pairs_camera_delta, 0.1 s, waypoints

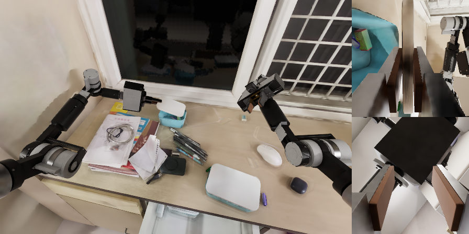R 234 -32 495, -49 43 -76, -60 46 65, 30. L -82 -73 809, 97 16 20, 25 -66 -71, 7. Base. Camera 629, 0 -72 -69

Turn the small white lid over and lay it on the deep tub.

R: position x=+0 y=+0 z=+0 rotation rx=+0.0 ry=+0.3 rz=+0.3 grip=-1 | L: position x=+0 y=+4 z=+4 rotation rx=+0.1 ry=-0.1 rz=+0.1 grip=-7 | base forward=+0 left=+0 turn_left=+0.0
